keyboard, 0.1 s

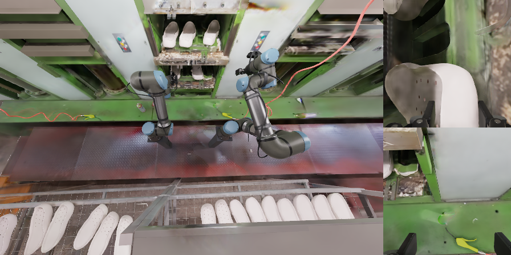R 413 673 684, 0 87 50, 100 0 -1, 88. L -188 995 963, 24 60 77, -2 79 -61, 51. Camera 1396, 1 95 33, 100 -1 0

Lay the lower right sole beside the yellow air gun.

L> x41
